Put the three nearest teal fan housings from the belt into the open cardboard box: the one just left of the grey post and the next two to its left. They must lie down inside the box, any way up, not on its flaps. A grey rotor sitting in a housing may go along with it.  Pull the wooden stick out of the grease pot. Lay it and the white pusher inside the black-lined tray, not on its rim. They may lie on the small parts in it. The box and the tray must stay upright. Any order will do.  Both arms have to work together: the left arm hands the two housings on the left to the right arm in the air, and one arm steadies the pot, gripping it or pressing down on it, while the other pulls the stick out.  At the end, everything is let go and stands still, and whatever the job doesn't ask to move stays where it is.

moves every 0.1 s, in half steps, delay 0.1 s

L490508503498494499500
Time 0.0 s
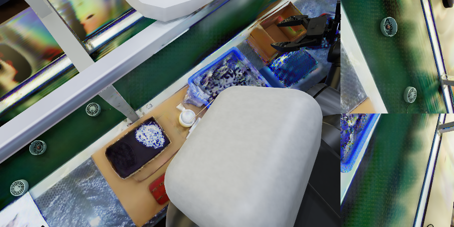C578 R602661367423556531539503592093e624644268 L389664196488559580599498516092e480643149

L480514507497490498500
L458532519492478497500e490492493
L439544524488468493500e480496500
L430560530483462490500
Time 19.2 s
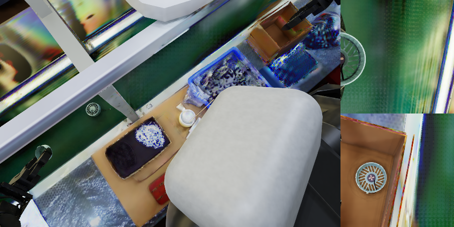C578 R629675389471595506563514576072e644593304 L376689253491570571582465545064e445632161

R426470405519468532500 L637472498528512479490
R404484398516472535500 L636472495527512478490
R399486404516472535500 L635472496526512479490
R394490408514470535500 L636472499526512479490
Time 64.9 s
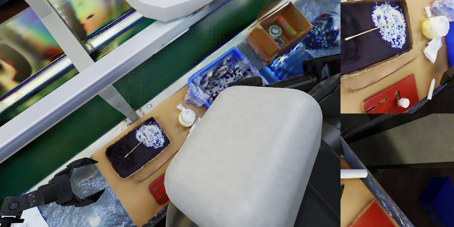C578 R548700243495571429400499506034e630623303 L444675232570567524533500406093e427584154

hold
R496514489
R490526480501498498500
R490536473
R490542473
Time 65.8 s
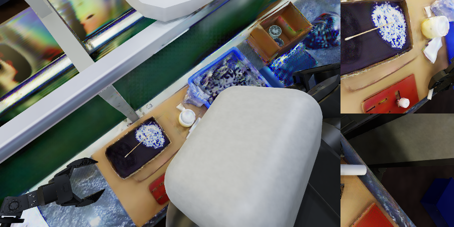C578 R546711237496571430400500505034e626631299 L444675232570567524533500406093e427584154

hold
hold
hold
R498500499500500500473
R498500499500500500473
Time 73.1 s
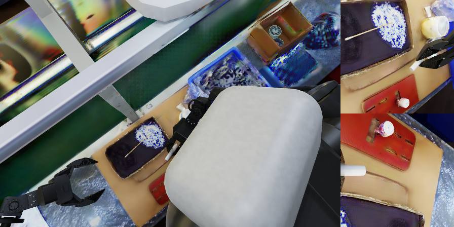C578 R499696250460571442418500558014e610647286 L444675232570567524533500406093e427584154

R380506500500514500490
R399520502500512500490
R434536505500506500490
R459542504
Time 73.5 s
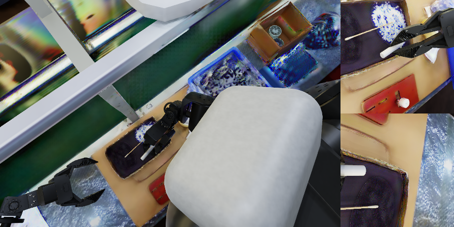C578 R476698250454571447424500565014e591654282 L444675232570567524533500406093e427584154

R478538503
R484528501
R493514500
R497504500
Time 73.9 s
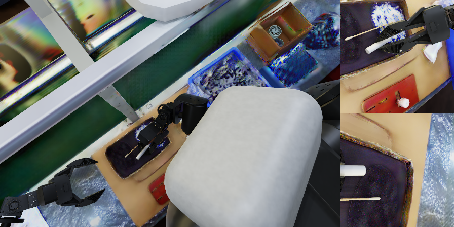C578 R472705251454571447424500565014e586654282 L444675232570567524533500406093e427584154

hold
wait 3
R500500500500502500517
R500500500500502500517
R501500498500500500514
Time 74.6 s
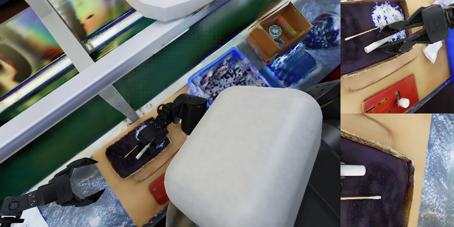C578 R471705251453571447425500566020e586654282 L444675232570567524533500406093e427584154

R500500500500500500506
R502488501
R503474502e500494520
R511444516e506492529
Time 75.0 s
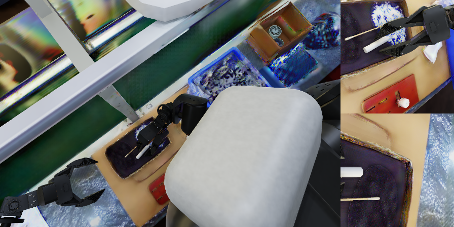C578 R472703251454571446425500566029e586654282 L444675232570567524533500406093e427584154

R520424527
R536420549
R551430568
R553452570
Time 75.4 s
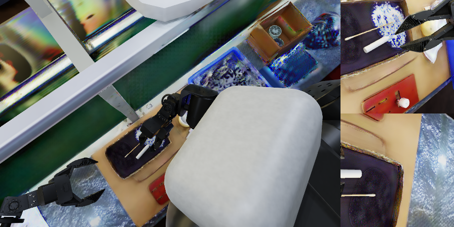C578 R478689257454570446424500565029e589652288 L444675232570567524533500406093e427584154

R545464556
R532480537
R520488527
R510494510
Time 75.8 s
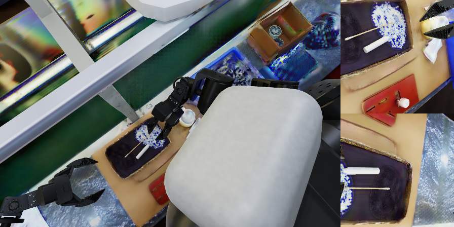C578 R485683267453571447425500566029e597649293 L444675232570567524533500406093e427584154

R504498505
hold
hold
hold
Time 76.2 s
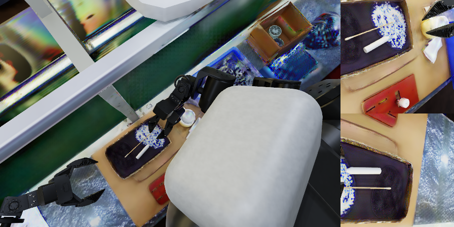C578 R486682268453571447425500566029e598649293 L444675232570567524533500406093e427584154

hold
hold
hold
hold
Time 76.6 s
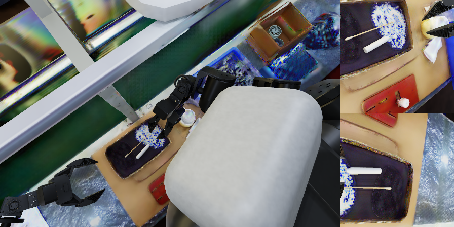C578 R486682268453571447425500566029e598648294 L444675232570567524533500406093e427584154

hold
hold
hold
hold
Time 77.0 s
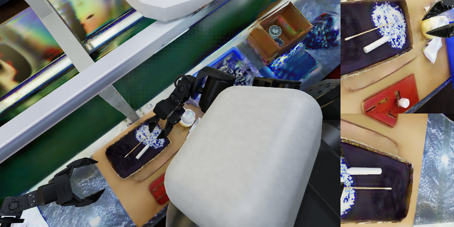C578 R486682268453571447425500566029e598648294 L444675232570567524533500406093e427584154

hold
hold
hold
hold
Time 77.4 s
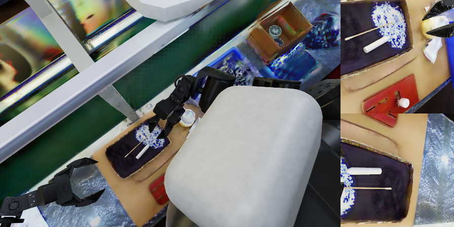C578 R486682268453571447425500566029e598648294 L444675232570567524533500406093e427584154

done
